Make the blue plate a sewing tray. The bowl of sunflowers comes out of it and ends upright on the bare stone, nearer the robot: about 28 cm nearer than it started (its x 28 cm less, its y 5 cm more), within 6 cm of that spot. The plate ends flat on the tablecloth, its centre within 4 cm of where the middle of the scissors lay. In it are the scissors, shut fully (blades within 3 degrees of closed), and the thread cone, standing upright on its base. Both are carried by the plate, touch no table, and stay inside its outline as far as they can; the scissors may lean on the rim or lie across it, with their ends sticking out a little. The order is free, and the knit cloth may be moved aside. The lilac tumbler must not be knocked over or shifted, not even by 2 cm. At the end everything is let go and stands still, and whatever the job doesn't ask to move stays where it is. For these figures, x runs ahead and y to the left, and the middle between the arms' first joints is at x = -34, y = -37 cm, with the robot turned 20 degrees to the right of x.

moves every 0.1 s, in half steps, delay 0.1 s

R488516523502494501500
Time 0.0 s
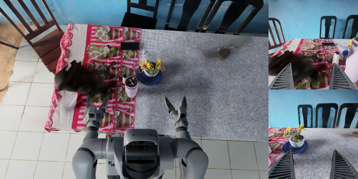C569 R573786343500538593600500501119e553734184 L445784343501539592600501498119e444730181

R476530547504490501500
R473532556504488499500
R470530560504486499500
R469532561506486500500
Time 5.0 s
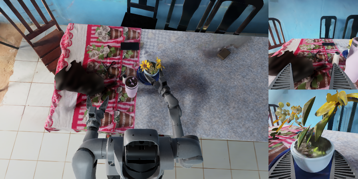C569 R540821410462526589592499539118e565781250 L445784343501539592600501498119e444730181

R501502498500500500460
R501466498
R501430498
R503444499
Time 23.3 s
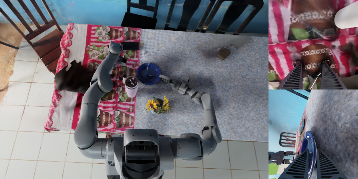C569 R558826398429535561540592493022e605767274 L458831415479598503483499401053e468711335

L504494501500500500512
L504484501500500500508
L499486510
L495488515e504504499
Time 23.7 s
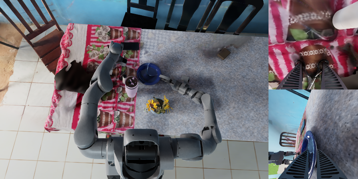C569 R558826398429535561539592493022e605768274 L458830414479598502483498401060e468710335

L500498506
L503504499
hold
Le493492502
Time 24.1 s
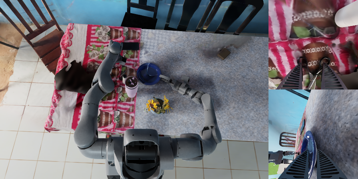C569 R558826398429535561540592493022e605767274 L457829415479598502484499401060e470712335

Le492490504
Le492492504
Le492492504
Le493492502
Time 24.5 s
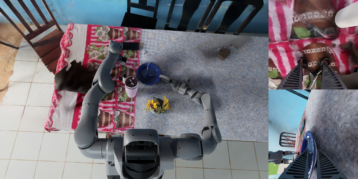C569 R558826398429535561540592493022e605768274 L458829416479598503483499401060e469712335

R497500503 L501500498499500496500
R496502507 L504500495499500491500
R495502509 L506498496499500489500
R495502509 L503496499501500490500e436448517
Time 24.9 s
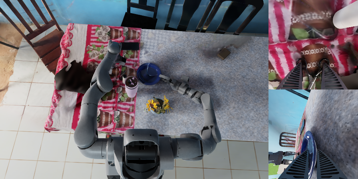C569 R557826399429536561539592493022e605768275 L459830414483599501482498402060e466710336

R493502508 L494492498501500492496
R493502508 L496494501501500492500
R496500507 L497496501
R498500506
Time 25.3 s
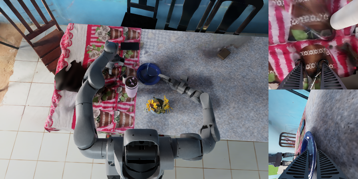C569 R556827400429535561539592493022e604768276 L458830414488599501482499402056e458704338

L503500503
L503500503
L504502501
L504504499e513500500
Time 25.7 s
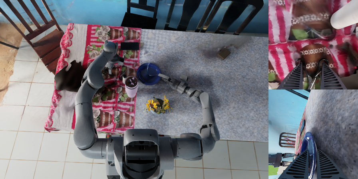C569 R556827401429535561540592493022e603768277 L458829414489599502482500402056e457704338

L504504499e513500498
L506496508
L504498508
hold
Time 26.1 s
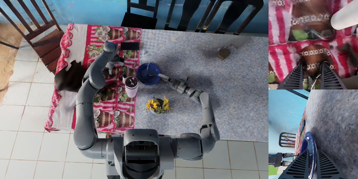C569 R556827401429535561540592493022e603768277 L459830414489599502482500402056e459705337

L501504498
hold
hold
hold
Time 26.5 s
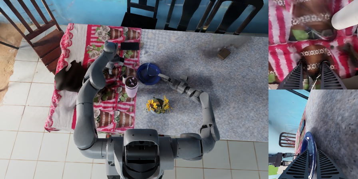C569 R556827401429535561540592493022e603768277 L459830414489599502482500402056e459705337

hold
R500500500499500502478 L501500498500500500460
R500500500499500502478 L501500498500500500460
R498500499498500499494 L499498502502498501463
R499502497498500499494 L497498503502498501479
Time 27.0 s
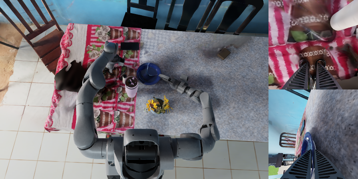C569 R556827401429535561539592493006e603768277 L459831414489599502482500402022e459705337

R501502498500500500494 L497498501500500500479
L499498502500500500479
R501490498 L503488499
R501478498 L501474496
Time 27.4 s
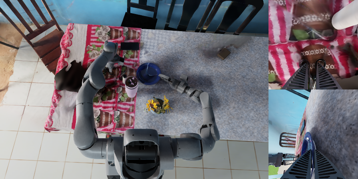C569 R556826401429535561539592493006e603768277 L459830414489599502482500402022e458704337

R501460498 L499444502500514500490
R501450498 L499424502502528501490
R501446498 L502432501502536501490
R499446497 L504448501503538499490
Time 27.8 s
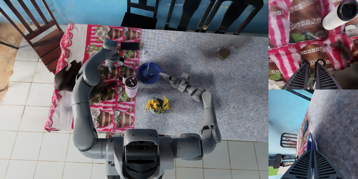C569 R556819401430536561540591492003e605767275 L460821412489599502470499405022e453694338

R496458499 L505460497501538498490
R496480499 L506462496500536500490
R498492499 L506460494502536501490
R501488504 L508460494502538501490
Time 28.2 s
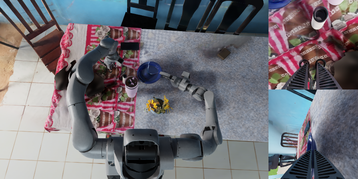C569 R556815400429536561540591492003e606767274 L461813411490599505446499416022e447686337

R501488504 L505472497500524500490
R501490504 L505476497500520500490
R501490504 L501478496500522500490
R501492503 L503476497500522500490
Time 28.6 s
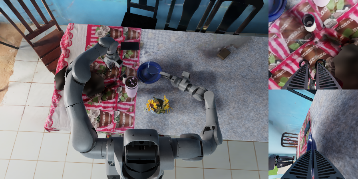C569 R556814400429536561540591492003e606767274 L462808410491599507432499427022e445681335

R501494503 L503484499502514501490
L503486499502512501490
L500486500500512500490
L500486500500512500490
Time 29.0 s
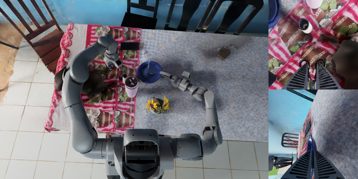C569 R556814401429536561539592492003e606767274 L463805409492599508424499435022e444678335

L500486500500512500490
L503486499500512500490e506484496
L502488501502512501490e506484496
L506486502503508499490
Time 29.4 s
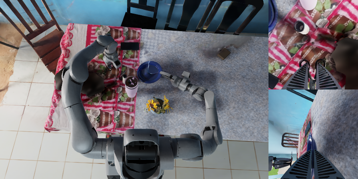C569 R556814401429536561539592492003e606767274 L462804409493599508420499441022e444677334

L502492501
L497498501
hold
hold
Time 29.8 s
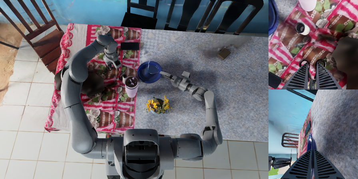C569 R556814401429536561539592492003e606767275 L463803409493599509418500443022e444675334

R475498517499498497497
R451496534499494497497
R433494543501492498497
R460498531
R460500531499496497497
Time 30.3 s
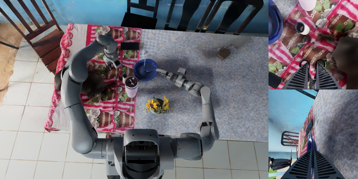C569 R548812407428536559541591494003e602767281 L463802409493599509418500443022e444675334

R448508536497494495497
R436500542499492496497
R461496529501494496497
R459498529499494496497
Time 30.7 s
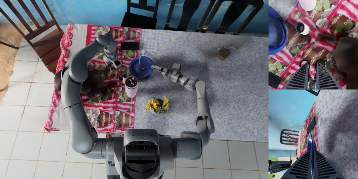C569 R539812413426538556543590495003e597766290 L463802409493599509418500443022e444675334

R446504535499494496497
R434500541499492496497
R459496529
R457494528501494498497
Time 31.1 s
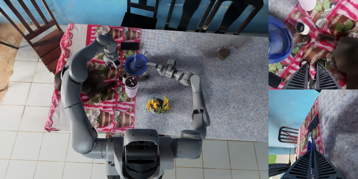C569 R529812420425540553545589496003e591764299 L463802409493599509418500443022e444675334

R443504527499492496497
R430500534499490496497
R454494525501494498497
R451494520499496497497
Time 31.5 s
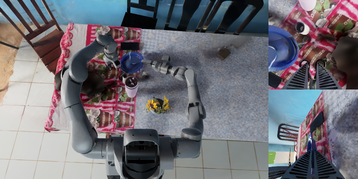C569 R519811425423541549547588498003e584760308 L463802409493599509418500443022e444675334

R437504517499494496497
R424504519500490494497
R453498516501494496497
R451494509
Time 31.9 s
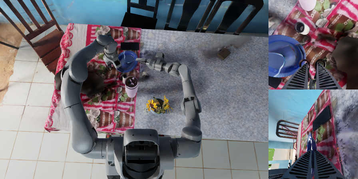C569 R508811429422543546549587500003e577756314 L463802409493599509418500443022e444675334

R437506500499496497497
R421508497499494497497
R450508498
R451506490
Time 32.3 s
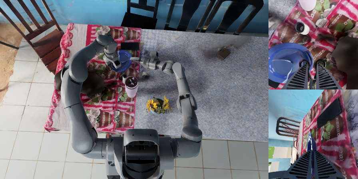C569 R497811429421544544549587501003e571754317 L463802409493599509418500443022e444675334

R441512481499496496497
R423510472499494497497
R449510481
R450514479499496497497
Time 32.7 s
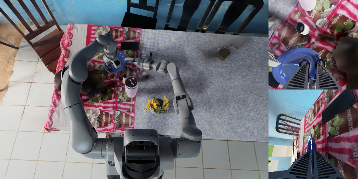C569 R486810427421545542550586503003e566755316 L463802409493599509418500443022e444675334

R440520476499496496497
R426518469499494496497
R451516475
R473528485
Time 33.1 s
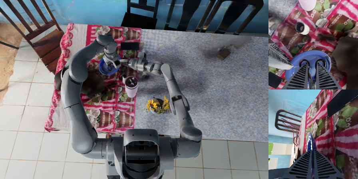C569 R475811423420546540551586504003e561756315 L463802409493599509418500443022e444675334

R486542491
R490550491
R497544497
R501534498499500496517
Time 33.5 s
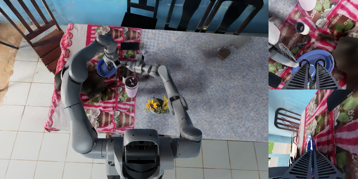C569 R472816422420545540550586504003e559756314 L463802409493599509418500443022e444675334

R506530496498500493517
R504522495499500496532
R501518496499500496521
R499518496499498496531
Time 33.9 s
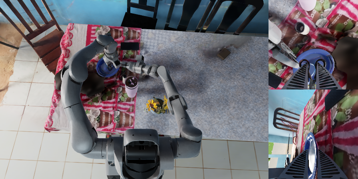C569 R472819422420545540551586504030e558756315 L463802409493599509418500443022e444675334

R500520494499498496522
R501516496501500498531
R501516496501500498522
R527516488499500496513
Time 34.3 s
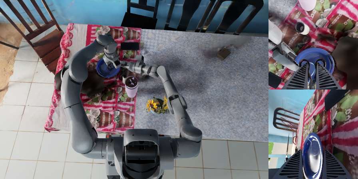C569 R472819423420545540551586504068e558755315 L463802409493599509418500443022e444675334

R552516482
R568482493
R570454506
R566426518
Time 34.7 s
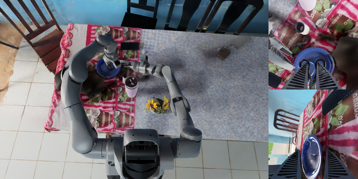C569 R481815422421546540551586504075e563757314 L463802409493599509418500443022e444675334

R564420523
R537452514
R513490504
R503512497
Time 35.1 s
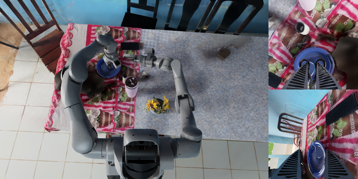C569 R490801426421546540551586504075e568754317 L463802409493599509418500443022e444675334

R503512497
R503514497
R504514495
R503512497
